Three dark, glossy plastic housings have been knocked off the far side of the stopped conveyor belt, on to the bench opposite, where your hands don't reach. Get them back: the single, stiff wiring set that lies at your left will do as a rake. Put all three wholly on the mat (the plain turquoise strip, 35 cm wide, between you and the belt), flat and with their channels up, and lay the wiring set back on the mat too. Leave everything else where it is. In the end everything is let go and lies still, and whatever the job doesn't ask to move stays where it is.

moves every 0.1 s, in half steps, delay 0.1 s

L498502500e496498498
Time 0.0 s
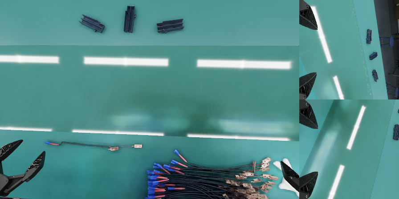C586 R608628212478582553593501536093e592607115 L387631216532561573592500460093e417609105

L494510498498504504500e486492495
L486520495495510508500e469482490
L480532493491514511500e453470487
L473542490489518513500e441460486
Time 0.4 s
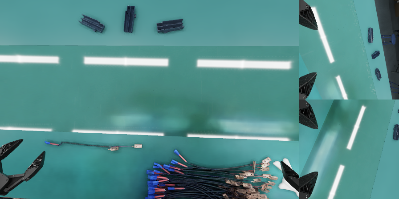C586 R608628212478582553593501536093e592607115 L385634216533564570589503455093e412605104

L471550486487522513500e431450486
L465556482485526515500e423438489
L463562478485528515500e416428495
L460566472485530515500e414420503
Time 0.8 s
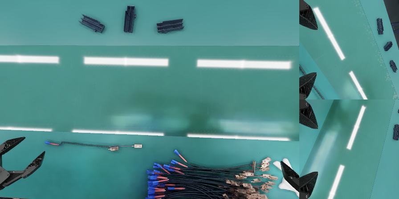C586 R608628212478582553593501536093e592607115 L378645213538573556577509437093e396592103

L458568467483532513500e411414516
L456566463481532513500e412410530
L455564461481532513500e415408545
L457560459483532511500e422410559
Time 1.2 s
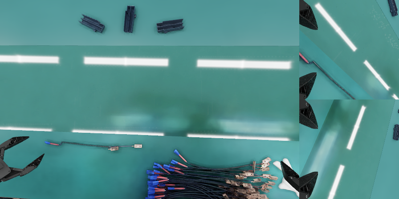C586 R608628212478582553593501536093e592607115 L371656208542581541562508422093e381577108

L457556461483532509500e429416575
L458552463485532509500e439426588
L462546468487534509500e450438597
L466540470486534507500e461452605
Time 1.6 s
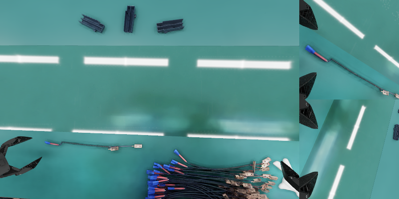C586 R608628212478582553593501536093e592607115 L363665202545586523539504408093e368562126

L475534480488532505500e471466608
L481532487490530505500e483478607
L492530493492532504500e493492605
L502526498494532502500e500504598
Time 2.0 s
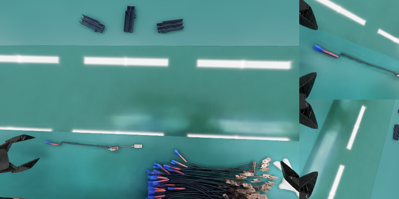C586 R608628212478582553593501536093e592607115 L360670201546588511520501402093e365558144

L510524501496530498500e508516590
L518522505498528498500e511524581
L522522505498526498500e514524567
L522516507500522496500e516524557
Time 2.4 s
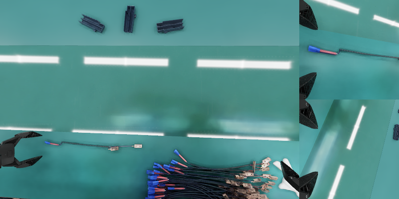C586 R608628212478582553593501536093e592607115 L365673203550587500499501400093e366561161

L520516507500518496500e515524545
L516514499498512498500e512518529
L512508503500508498500e507508518
L504502500e503502508
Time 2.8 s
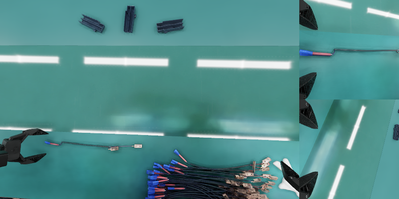C586 R608628212478582553593501536093e592607115 L368675204551586496491501400093e368564167

hold
hold
hold
hold
L502502498498500500460
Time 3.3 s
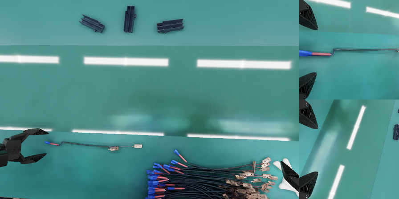C586 R608628212478582553593501536093e592607115 L368675203551586496491500400091e369565168

L504504496498500500460
L504506496500500500460
L504506496500500502462
L503506492500500502477
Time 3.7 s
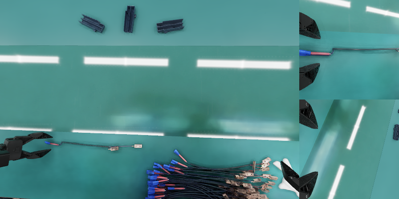C586 R608628212478582553593501536093e592607115 L368677202551586494490499401047e369565168

L504502498502498500487
L500504496
L500506494
L499506492
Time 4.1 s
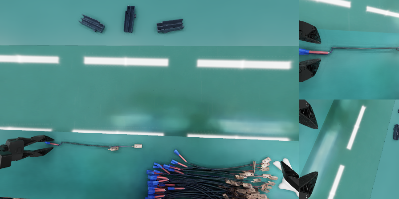C586 R608628212478582553593501536093e592607115 L369677202551586496491500400034e368564167

L502506494
L501508492
L501506492
L502508494
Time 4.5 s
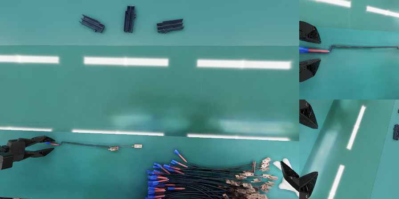C586 R608628212478582553593501536093e592607115 L370678201551586495491500400034e368565167

L500508500
L498508498
L500508500
L500510498
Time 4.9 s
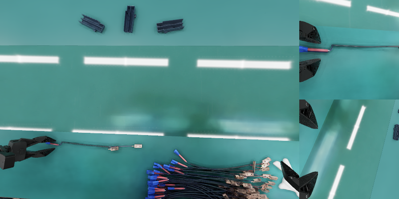C586 R608628212478582553593501536093e592607115 L370680201551586496491500400034e369566168

L500506500
L498506498
L498508500
L500510498
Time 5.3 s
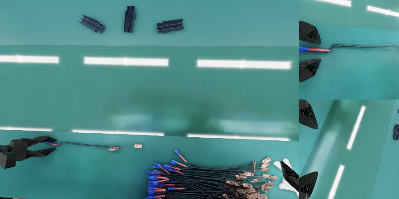C586 R608628212478582553593501536093e592607115 L370681201551586496491501400034e369567168

L500500500
hold
L500498500
hold
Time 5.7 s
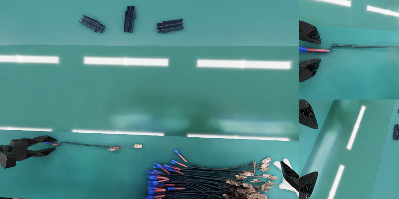C586 R608628212478582553593501536093e592607115 L370681201551586496491500400034e369567169

hold
hold
hold
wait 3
L500498500500500498466
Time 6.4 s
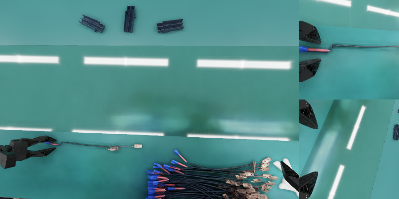C586 R608628212478582553593501536093e592607115 L370680201551586496491500400034e369566168

L500496500502500498466
L500454498500502500475
L502410502500500500490
L506426524508496497490
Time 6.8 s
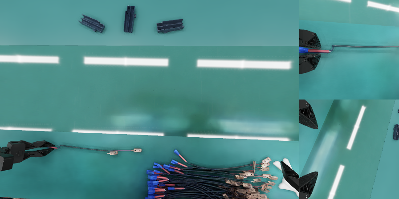C586 R608628212478582553593501536093e592607115 L368673197549587491489496401011e367562163

L514468529512496495490
L507494512
hold
L500498504
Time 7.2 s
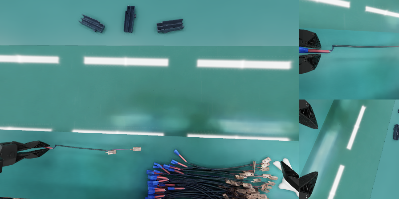C586 R608628212478582553593501536093e592607115 L370669200551586496490500400011e365558156

L500498504
hold
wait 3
L505500514502498498490e501502510
L515500553508494497490e503502522
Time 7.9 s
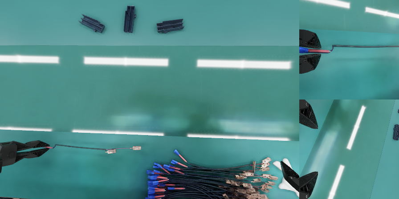C586 R608628212478582553593501536093e592607115 L370669202552586498492502400011e365558157

L531500602514488497490e506502538
L550494651522482495490e511502553
L570488692528476492490e516502567
L584482717530472492490e525502581
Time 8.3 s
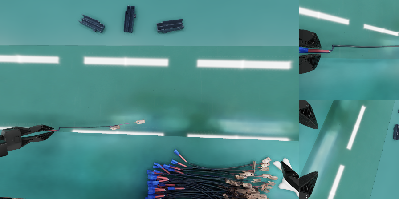C586 R608628212478582553593501536093e592607115 L378668231553583518507517402011e368559167

L597474730529468490490e534500590
L609466736529464490490e544498597
L616468725525460490490e552496601
L623472705521460491490e565494602
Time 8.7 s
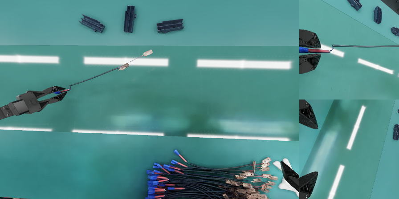C586 R608628212478582553593501536093e592607115 L400660285547570554541537417011e378559187

L625482674516460495490e574494599
L625494640508462499490e582490593
L627506606502464504490e590488587
L623516570499468510490e595488578
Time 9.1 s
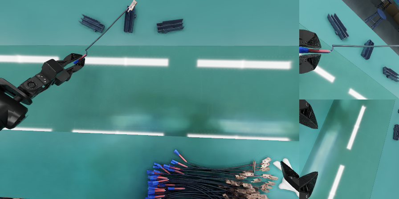C586 R608628212478582553593501536093e592607115 L419659311530566569562542434011e391557203

L618524535495474514490e596486566
L607526507493476518490e596486556
L593526484491482523490e591486544
L584524467489488523490e582486535
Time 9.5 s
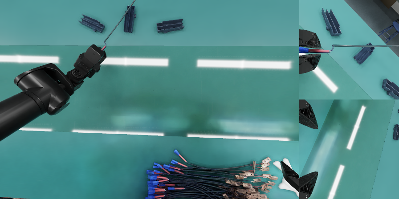C586 R608628212478582553593501536093e592607115 L439665315507571570569548445011e409555215

L568518462489490521490e574488525
L554512463491494519490e561490518
L538506470495498516490e545492511
L521504481497500510490e526496506
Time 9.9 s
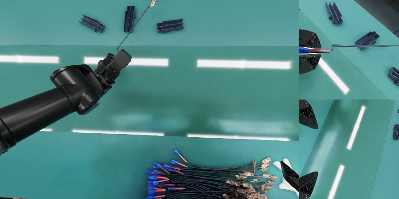C586 R608628212478582553593501536093e592607115 L450668307493575566565553446011e422553220

L507502492e510498503
hold
hold
hold
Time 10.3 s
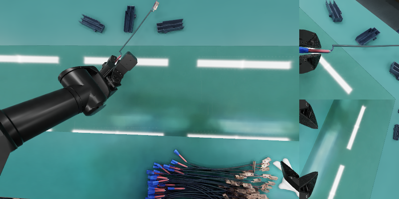C586 R608628212478582553593501536093e592607115 L451668306492575565564554446011e424553220

hold
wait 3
L502512496
L501522492
L503532488
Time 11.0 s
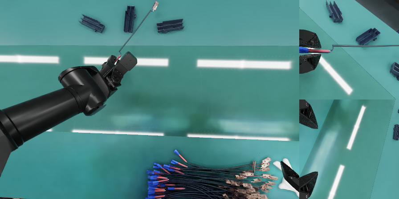C586 R608628212478582553593501536093e592607115 L451669306492575565564554446011e424554220

L501532488500502500490
L502530494
L500532498
L502528500
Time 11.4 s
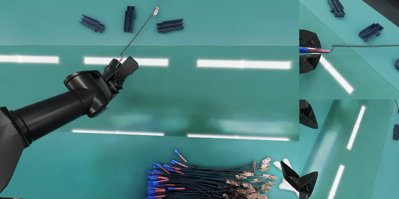C586 R608628212478582553593501536093e592607115 L451675305492575566564554445011e424558220

L501522492500514500490e480516493
L499512488500530500490e461504490
L493510480498532498490
L491504483498530498490
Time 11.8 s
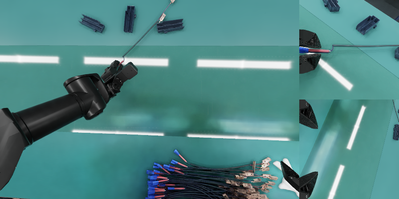C586 R608628212478582553593501536093e592607115 L451678303503575566553555435011e420560219

L491500485498530500490
L491500485500530500490
L491502485500528500490
L489504483498528500490
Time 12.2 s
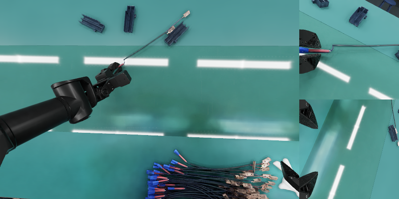C586 R608628212478582553593501536093e592607115 L451678300518575564538555425011e415557217

L491502485498526500490
L489500485500526500490
L489500485500526500490
L487502485500524500490
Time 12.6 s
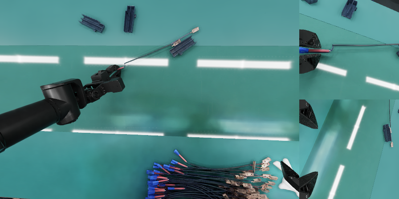C586 R608628212478582553593501536093e592607115 L451678297530575558522554419011e411557216

L487500489500522500490
L489502487500522500490
L489504485500522500490
L489506483498522500490
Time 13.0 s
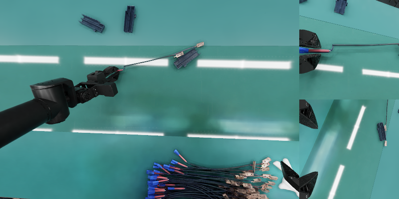C586 R608628212478582553593501536093e592607115 L450678294540575553508555417011e408558215

L487504485498520500490
L487502485500520500490
L489504483500518500490
L489506483498518500490
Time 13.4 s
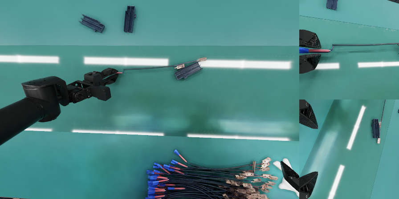C586 R608628212478582553593501536093e592607115 L449677292547575546495555417011e407560214

L491504483498518500490
L487504487500516502490
L489504485500514502490
L489504483498514500490
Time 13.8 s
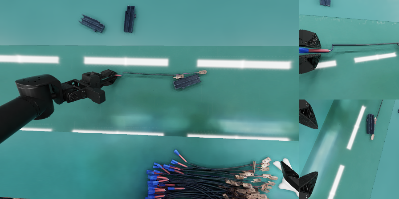C586 R608628212478582553593501536093e592607115 L448677289552575540485555418011e406562213

L489504483498514500490
L487504485500514500490
L491504485500512500490
L491504485498512500490
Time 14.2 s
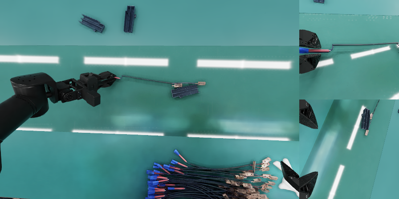C586 R608628212478582553593501536093e592607115 L446678286556575535477555420011e406565212

L491504483498512500490
L491504485500510500490
L493504484500508500490
L491502485500508500490
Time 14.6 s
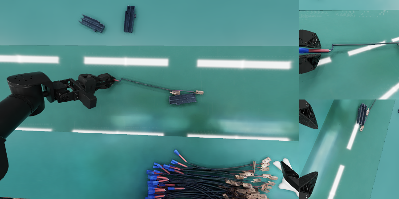C586 R608628212478582553593501536093e592607115 L445678283559575530470554421011e406568211

L489502485500508500490
L489502485500506500490
L489502483498504500490
L491502483498504500490
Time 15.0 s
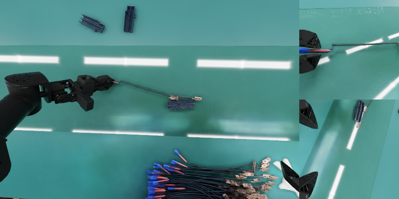C586 R608628212478582553593501536093e592607115 L444678280560575527467555423011e405566211

L493460490500498500490
L496416496500490500490
L498428504500492500490
L502470500
